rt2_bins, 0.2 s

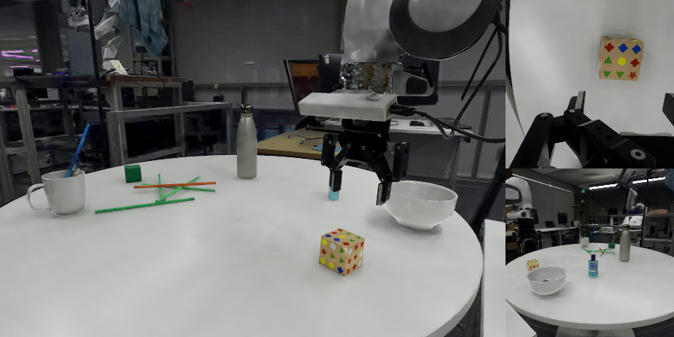R 353 84 125, 1 -1 -100, 98 -19 1, 81. Camera 198 598 302, 57 -78 -24, -81 -59 0

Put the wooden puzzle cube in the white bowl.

0 129 132 127 128 126 126 19
